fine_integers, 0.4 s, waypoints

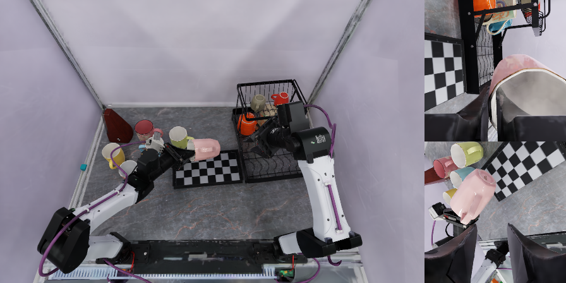R 290 -169 356, 55 32 -77, -51 -61 -61, 38. L 337 40 210, 75 -62 -23, 0 -34 94, 7. Camera -94 -40 981, 53 0 -85, 0 -100 0
28962,-16940,35553,-23552,9606,-5553,3759,33710,3952,21037,17888,5671,8044,724

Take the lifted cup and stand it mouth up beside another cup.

32928,-21055,33157,-23680,6725,-8754,3608,33010,7488,22775,19996,3426,7859,0
